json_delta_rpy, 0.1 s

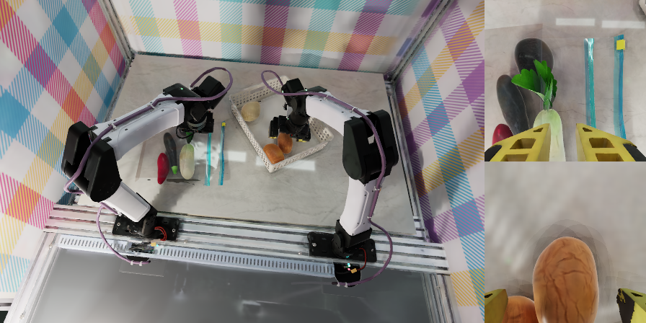R 356 -118 48, 11 12 -99, 4 -99 -12, 82. L 305 182 147, 42 17 -89, 9 -98 -15, 18. Camera -185 3 860, 47 3 -88, 10 -100 2

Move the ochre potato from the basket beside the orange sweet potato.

{"right": {"position": {"x": 0.6, "y": 0.4, "z": -2.8}, "grip": 0.83}}
